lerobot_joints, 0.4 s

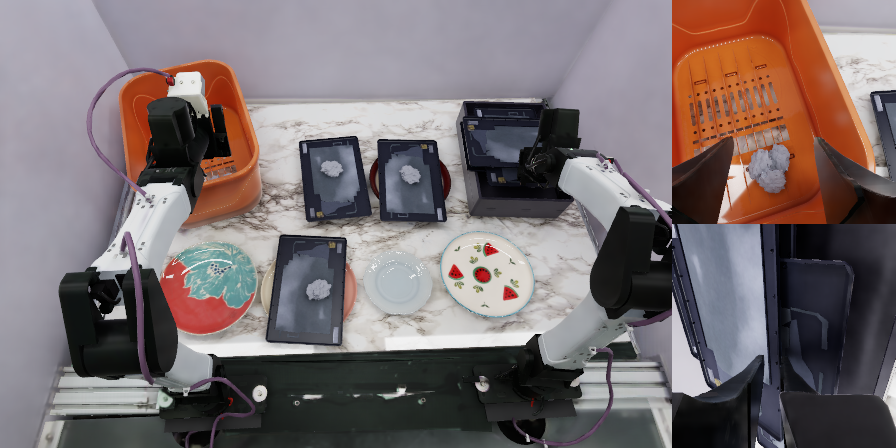R joints -8 99 68 -21 21 88, 446 -384 118, 53 -42 -74, -79 6 -61, 15. L joints 0 88 66 3 0 -1, 475 313 226, 94 2 -35, 2 -100 0, 65. Camera -102 76 851, 49 -2 -87, -4 -100 0
{"right_j1.pos": -7.6, "right_j2.pos": 98.5, "right_j3.pos": 68.3, "right_j4.pos": -21.2, "right_j5.pos": 20.5, "right_j6.pos": 87.7, "right_grip.pos": 17, "left_j1.pos": 0.1, "left_j2.pos": 88.2, "left_j3.pos": 65.6, "left_j4.pos": 2.7, "left_j5.pos": 0.2, "left_j6.pos": -0.9, "left_grip.pos": 74}

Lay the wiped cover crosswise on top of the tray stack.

{"right_j1.pos": -7.6, "right_j2.pos": 98.9, "right_j3.pos": 68.5, "right_j4.pos": -22.7, "right_j5.pos": 20.2, "right_j6.pos": 87.9, "right_grip.pos": 15, "left_j1.pos": 0.1, "left_j2.pos": 88.2, "left_j3.pos": 65.6, "left_j4.pos": 2.7, "left_j5.pos": 0.2, "left_j6.pos": -0.9, "left_grip.pos": 74}
